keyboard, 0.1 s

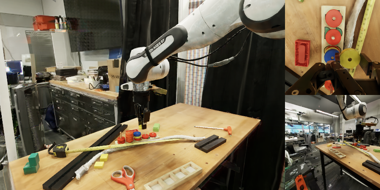R -10 314 739, 2 100 1, 38 0 -93, 35. Camera 407, -1 22 97, 100 3 0

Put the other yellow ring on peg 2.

> d2 f4 w5 x35
